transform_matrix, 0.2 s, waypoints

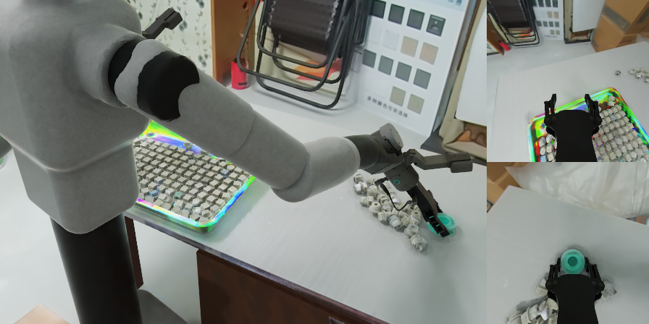R 592 -462 18, 35 -54 -76, -84 -54 0, 56. L 471 223 209, 81 -13 -58, -15 -99 1, 72. Camera -366 -699 777, 62 55 -56, 66 -75 0
right matrix: 0.412 -0.840 0.353 0.592 -0.643 -0.543 -0.541 -0.462 0.646 -0.004 -0.764 0.018; gripper: 0.056
left matrix: 0.571 -0.149 0.807 0.471 -0.078 -0.989 -0.127 0.223 0.817 0.010 -0.576 0.209; gripper: 0.072

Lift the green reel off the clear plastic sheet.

right matrix: 0.412 -0.841 0.350 0.593 -0.644 -0.541 -0.542 -0.460 0.645 -0.002 -0.764 0.018; gripper: 0.047
left matrix: 0.572 -0.149 0.807 0.471 -0.078 -0.989 -0.127 0.223 0.817 0.010 -0.577 0.208
